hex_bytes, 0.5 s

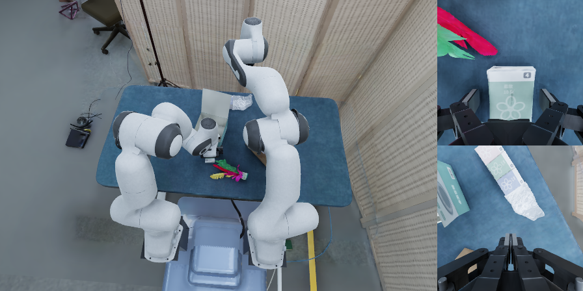R 139 963 901, 0 100 0, 59 0 81, 1. L -42 1236 584, 0 100 0, -100 0 -2, 76. Camera 1255, 0 89 46, 100 0 0

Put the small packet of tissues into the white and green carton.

800800800800800800FF68007FA7FC8008008001B2
